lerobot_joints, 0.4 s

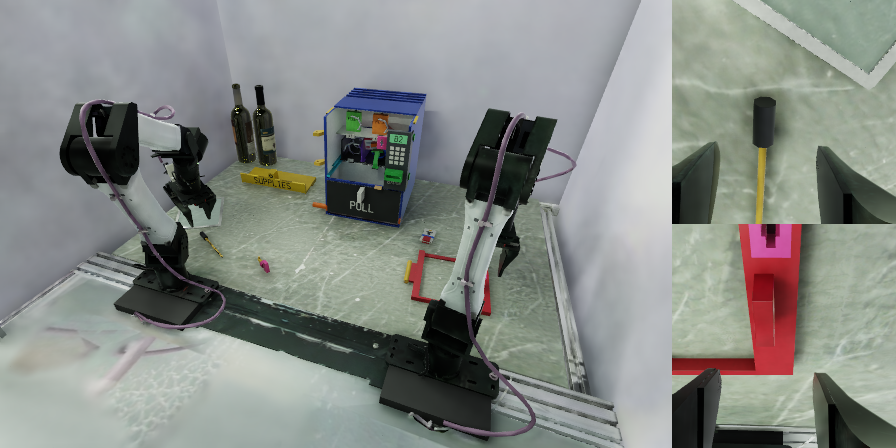R joints -12 99 67 -59 1 -16, 255 -372 70, -2 -1 -100, 7 -100 1, 41. L joints 17 70 40 -44 -15 -45, 201 387 64, 18 32 -93, 90 -43 3, 45. Camera -447 -266 627, 77 29 -58, 35 -94 0
{"right_j1.pos": -11.9, "right_j2.pos": 99.4, "right_j3.pos": 67.5, "right_j4.pos": -59.5, "right_j5.pos": 1.0, "right_j6.pos": -16.2, "right_grip.pos": 48, "left_j1.pos": 17.1, "left_j2.pos": 70.1, "left_j3.pos": 39.8, "left_j4.pos": -43.9, "left_j5.pos": -15.2, "left_j6.pos": -45.2, "left_grip.pos": 52}

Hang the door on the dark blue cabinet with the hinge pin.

{"right_j1.pos": -11.9, "right_j2.pos": 99.4, "right_j3.pos": 67.5, "right_j4.pos": -59.5, "right_j5.pos": 1.0, "right_j6.pos": -16.2, "right_grip.pos": 48, "left_j1.pos": 28.0, "left_j2.pos": 89.6, "left_j3.pos": 54.4, "left_j4.pos": -57.7, "left_j5.pos": 1.0, "left_j6.pos": -32.3, "left_grip.pos": 52}
